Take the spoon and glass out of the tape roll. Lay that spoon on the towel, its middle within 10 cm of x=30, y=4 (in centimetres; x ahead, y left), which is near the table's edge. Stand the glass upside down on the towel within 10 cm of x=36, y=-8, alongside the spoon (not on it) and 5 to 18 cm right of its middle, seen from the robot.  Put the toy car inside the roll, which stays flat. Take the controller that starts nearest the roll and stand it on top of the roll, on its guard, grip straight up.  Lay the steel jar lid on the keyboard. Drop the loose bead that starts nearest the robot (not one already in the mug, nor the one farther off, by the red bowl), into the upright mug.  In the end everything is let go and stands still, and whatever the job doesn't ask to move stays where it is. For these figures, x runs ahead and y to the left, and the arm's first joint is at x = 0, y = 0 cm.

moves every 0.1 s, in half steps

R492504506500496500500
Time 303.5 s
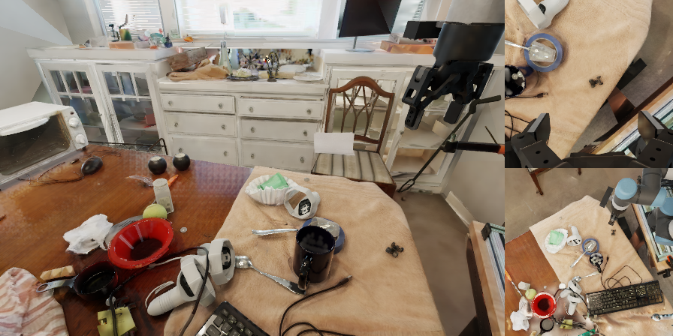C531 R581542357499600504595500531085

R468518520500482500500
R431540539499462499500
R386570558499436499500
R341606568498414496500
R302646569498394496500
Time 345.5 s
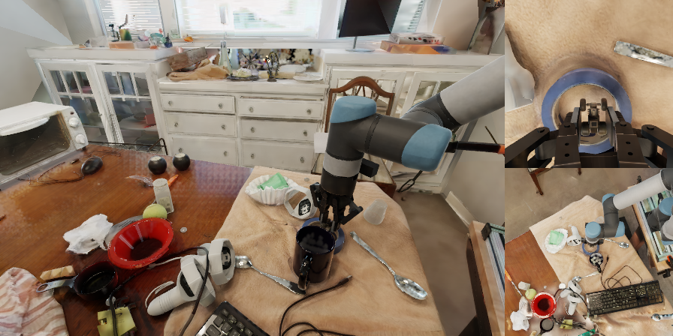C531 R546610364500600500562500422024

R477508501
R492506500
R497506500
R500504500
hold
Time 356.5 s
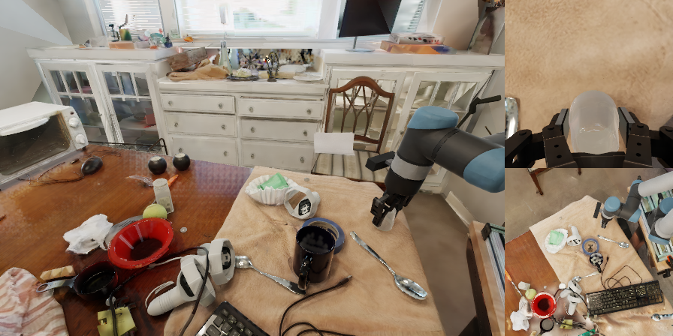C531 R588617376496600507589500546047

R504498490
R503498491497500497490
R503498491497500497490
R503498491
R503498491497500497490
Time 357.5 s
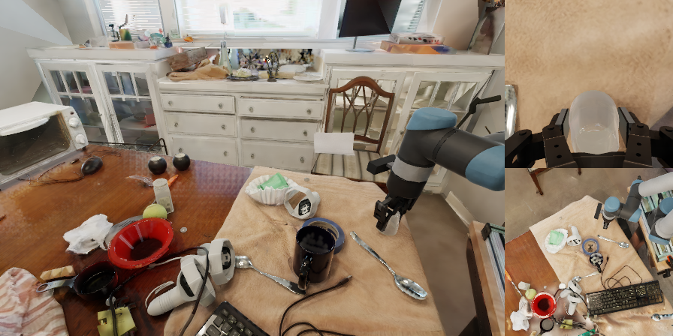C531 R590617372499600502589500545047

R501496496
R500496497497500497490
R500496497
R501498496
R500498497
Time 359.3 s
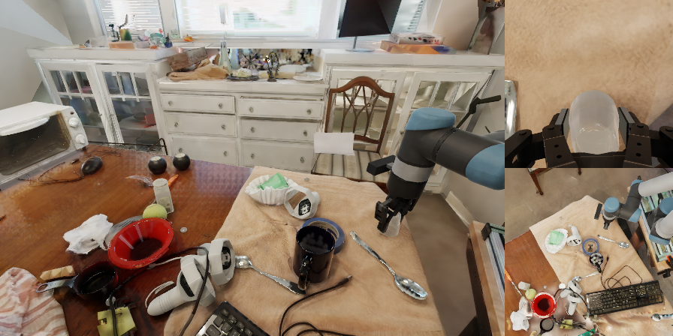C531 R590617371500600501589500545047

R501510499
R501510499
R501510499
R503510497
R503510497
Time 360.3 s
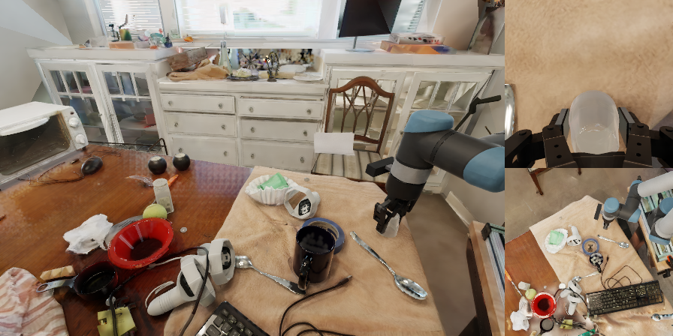C531 R590619372500600501589500545047

hold
hold
hold
R501500499500500500522
R500500500500500500522
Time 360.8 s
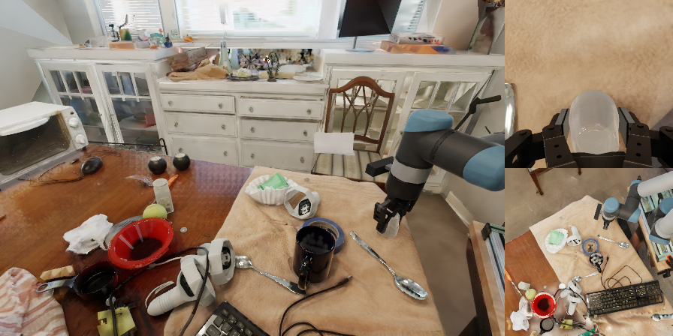C531 R590618372500600501589500545047

R500500500501500501522
R500500500501500501522
R500500500501500501517
hold
hold
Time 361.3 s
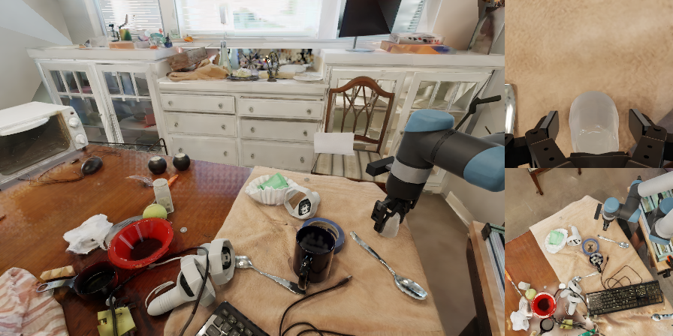C531 R590618372499600501589500545068

hold
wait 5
R500480500
R500458500
R500438500
R499424501
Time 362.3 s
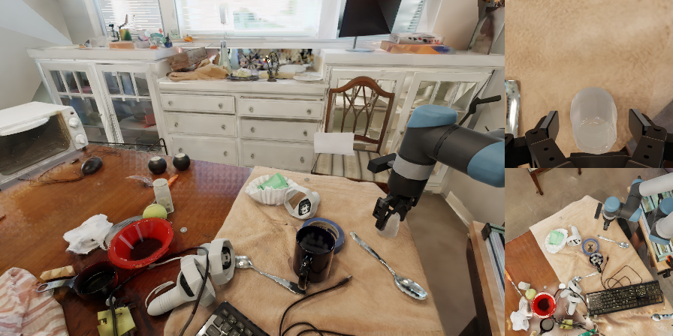C531 R590616371499600501589500545068

R497418506500498500500
R493416510500494500500
R482422525501482501460
R473428538501470501460
R476446535501472501460
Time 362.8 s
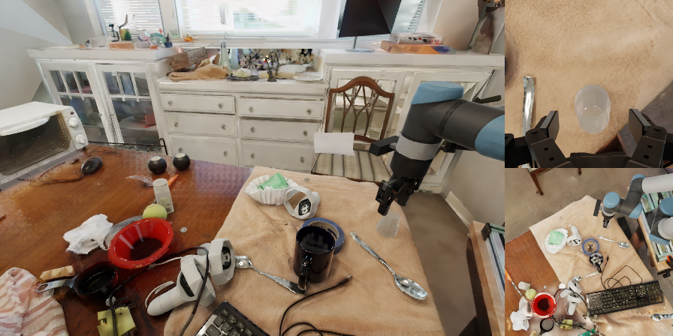C531 R588603374499600501586500551061

R481464526501478501490
R488478516501486501472
R492488509501492501488
R496492504
R497494503
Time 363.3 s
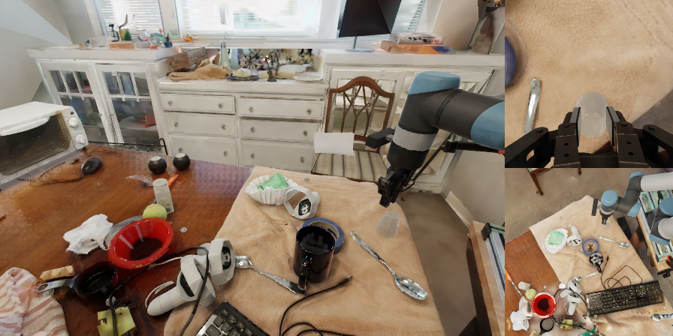C531 R587600376498600502582500557026

R497496503
hold
hold
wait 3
R495500509500498500500
R479498535500488500500
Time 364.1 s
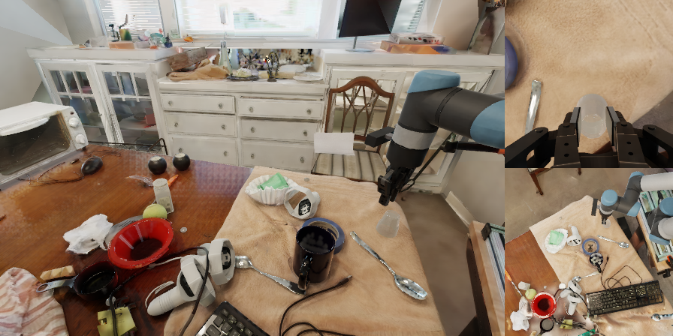C531 R586600376498600502582500558026

R455496575500474503500
R425498619500456503500
R395506662502440504500
R373524696503428506500
R355546717504420507500
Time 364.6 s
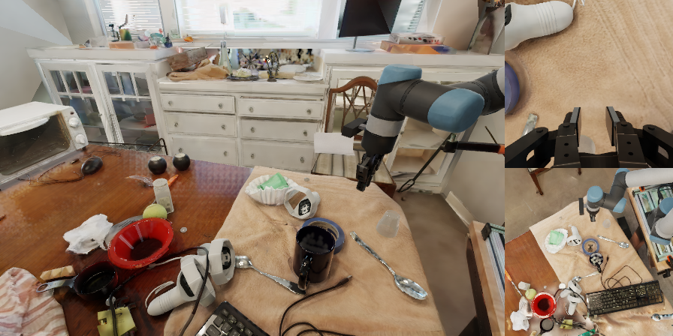C531 R577599392496600502569501572026

R384544671503436506500
R382562671504434504500
R383576661504436504500
R383590658504436504500
R392592643504440504500
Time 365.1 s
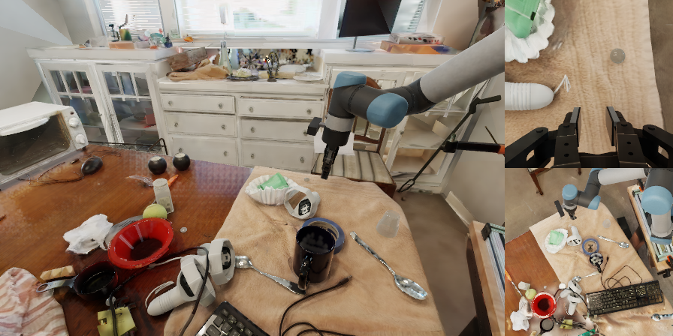C531 R556609421493600502536501593026

R415578609504452504500
R443556573503468503500
R467536541501480501500
R482520522501490501500
R493512510
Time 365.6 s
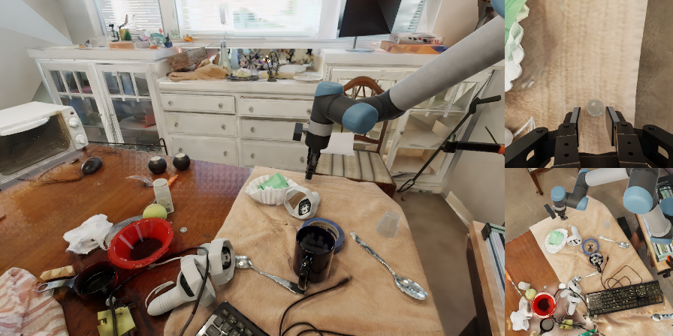C531 R547616432491600502520500598026

R496506504
R499504501
hold
hold
hold
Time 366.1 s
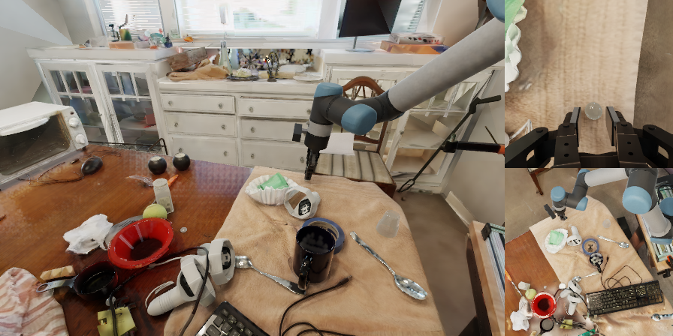C531 R547617433491600502519500598026

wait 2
R500502500497500497500
R500504500497500494500
R500506500494500492500
R499508501495500490500
R499508501494500489500
R499508501494500489500
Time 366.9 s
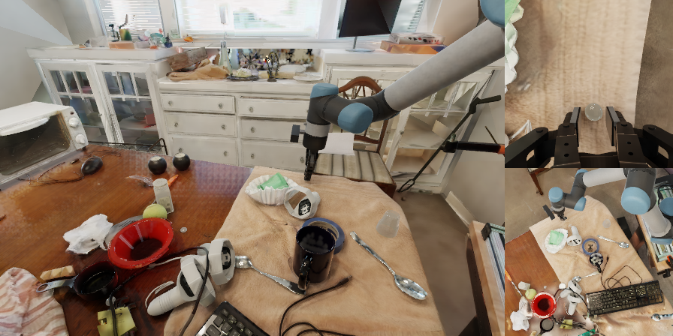C531 R547618433494600500519501598026

R499508501494500489500
R499506501495500490500
R500506503497500492500
R501506501
R501506501
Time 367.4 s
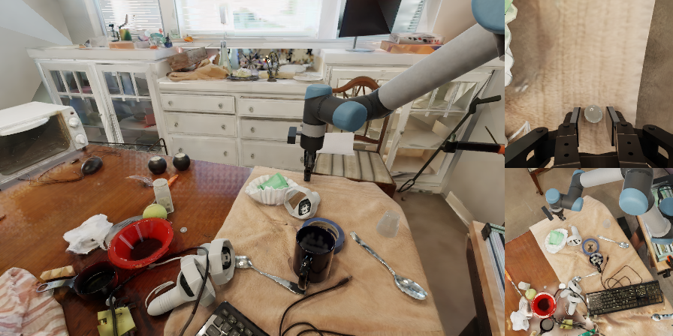C531 R547619433499600498519503598026

R500508500
R500508500
R500508500
R500508500
R500506503
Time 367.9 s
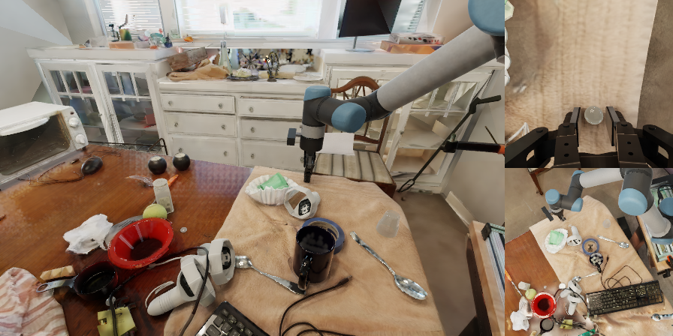C531 R547620433500600497519503598026

R500508503
R500500500
hold
R501498499
R501496499
R501494499
R503492500
R500490500
R500490500
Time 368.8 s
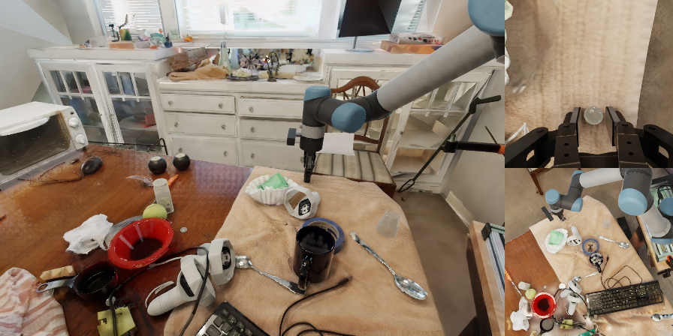C531 R547620433500600497519503598026

R499490501
R499490501
R499492501
R499494501
R500496503
R500498503
R500500503
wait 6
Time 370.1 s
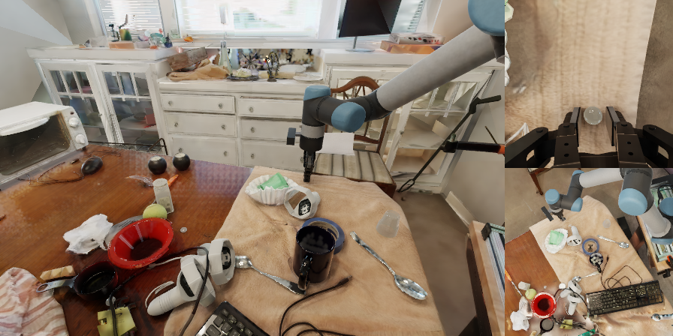C531 R547620433500600497519503598026

hold
hold
hold
R501504499
R501506499
R501506499
R501506499
R501506499
R501504499
R501504499
R500504497
R500502497
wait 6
R500502497506500500500
R501502496513500498500
R501502496513500498500
R501500496510500498500
R501500496507500498475
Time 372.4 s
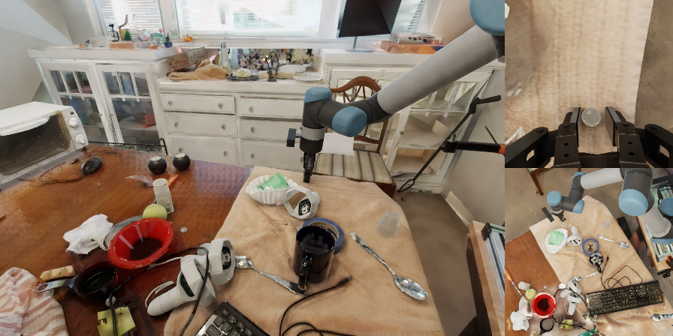C531 R547621434500600503519497598026

R501500496503500500475
R501500496501498499475
R501500496
R501496493500498500483
R501496493500498500483
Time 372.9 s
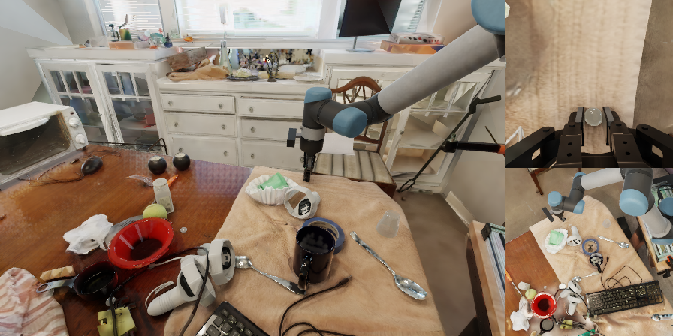C531 R547620434500600504519496598017

R500496494500500500483
R500496494
R498496496
R498496496
R498496496
R500476494
R498456493
R495434465499492499490
R489418441499486499490
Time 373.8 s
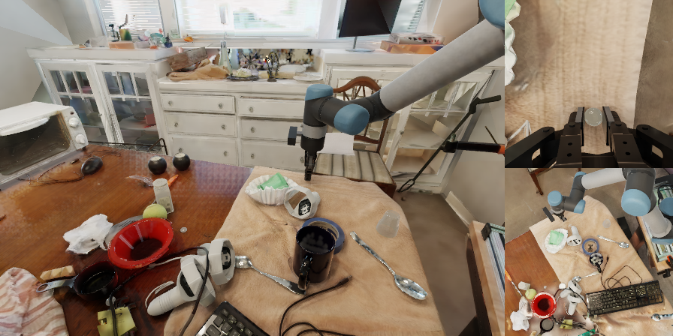C531 R547617432501600503518497598017

R484410414499478499490
R482408396497474500490
R482408385499472501490
R482408379499472501490
R480408375499470501490
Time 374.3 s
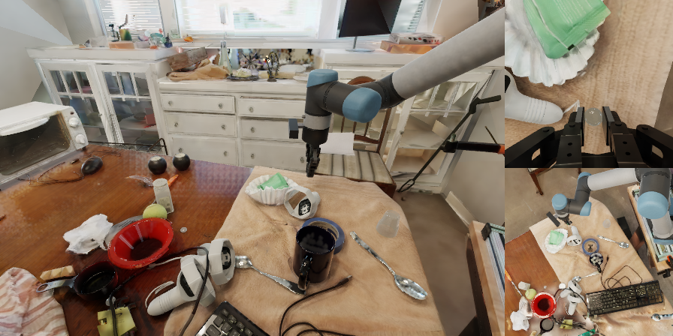C531 R545605417500600502506498600017

R481408373497470500490
R485428401497478500490
R489450432500484500490
R493468461500490500490
R495482479
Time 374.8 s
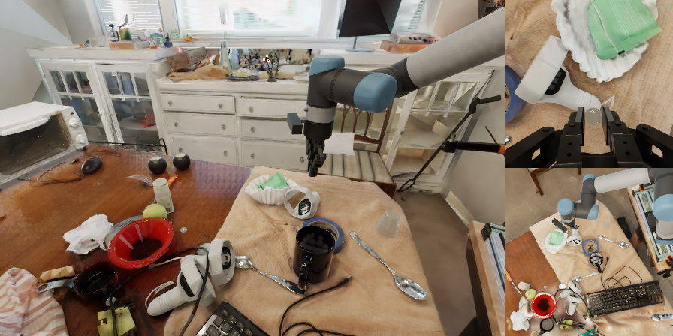C531 R543596404501600501496499600017

R497488489
R498490493
R498492496
R500494497
hold
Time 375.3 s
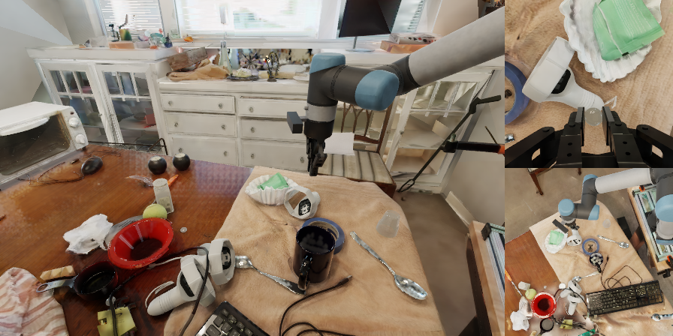C531 R543594403500600501495499600017

hold
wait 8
R489502473
R465502405500492500490
R442500310499484501490
R432498218499474501490
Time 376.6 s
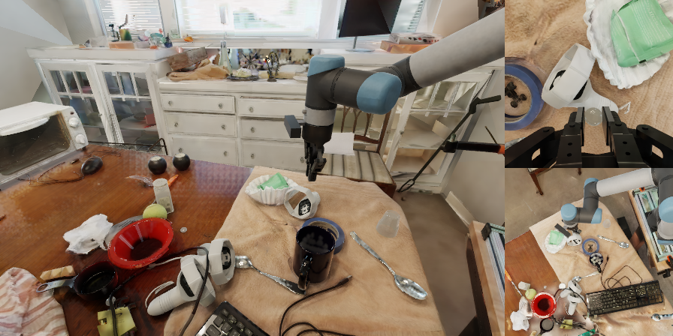C531 R539595393500600501492499600017

R446496253499478501490
R460498220499474501490
R479498294499482501490
R491498287499480501490
R501498320500484500490
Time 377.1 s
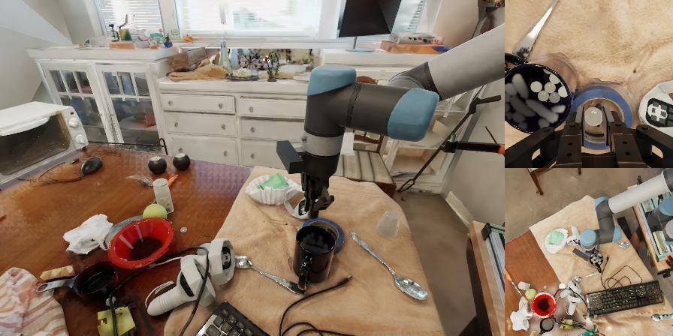C531 R533595356500600500480500598017

R504498367500488500490
R504498414500492500490
R503498453
R501496476
R500496489
